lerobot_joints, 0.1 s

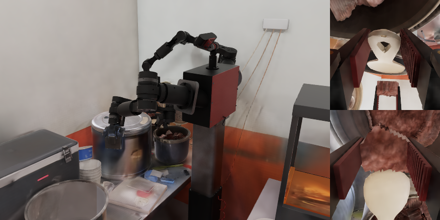R joints 16 69 116 56 -25 53 59, 534 -226 270, -1 -10 -100, -54 -84 9, 42. L joints 15 90 7 -96 -15 72 70, 368 -129 229, 55 -48 -68, 55 82 -13, 31. Camera -763 1386 1045, 55 -76 -34, -81 -59 0
{"right_j1.pos": 15.8, "right_j2.pos": 69.0, "right_j3.pos": 116.2, "right_j4.pos": 55.6, "right_j5.pos": -25.3, "right_j6.pos": 52.6, "right_j7.pos": 58.6, "right_grip.pos": 49, "left_j1.pos": 14.8, "left_j2.pos": 90.4, "left_j3.pos": 7.1, "left_j4.pos": -96.3, "left_j5.pos": -15.5, "left_j6.pos": 72.3, "left_j7.pos": 69.9, "left_grip.pos": 36}

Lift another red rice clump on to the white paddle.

{"right_j1.pos": 15.9, "right_j2.pos": 69.1, "right_j3.pos": 116.2, "right_j4.pos": 55.6, "right_j5.pos": -25.3, "right_j6.pos": 52.6, "right_j7.pos": 58.7, "right_grip.pos": 51, "left_j1.pos": 14.3, "left_j2.pos": 90.5, "left_j3.pos": 6.9, "left_j4.pos": -94.1, "left_j5.pos": -16.0, "left_j6.pos": 70.1, "left_j7.pos": 70.5, "left_grip.pos": 0}
